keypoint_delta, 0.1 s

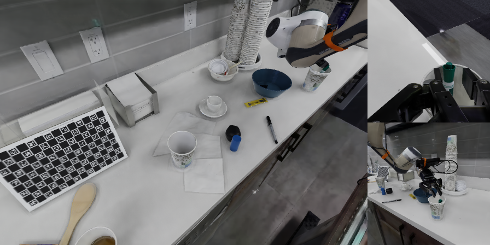R 614 441 765, 86 48 15, 16 2 -99, 31. Camera 581, 0 74 67, 100 -1 0

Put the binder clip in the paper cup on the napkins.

R485446495502502492500500501
